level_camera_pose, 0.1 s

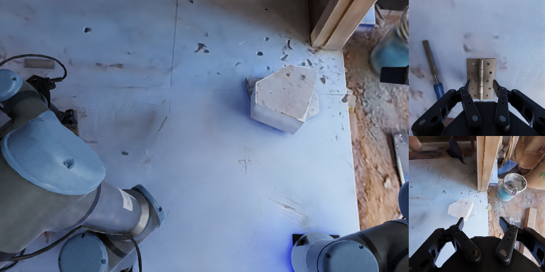R 379 545 286, -2 87 50, 100 2 0, 87. L -464 949 313, 0 100 -1, 98 0 20, 60. Camera 973, -1 96 29, 100 1 0
R595636321498587550600502500087 L384737328500600499598500520060

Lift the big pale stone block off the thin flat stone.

L388730328500600500598500519060
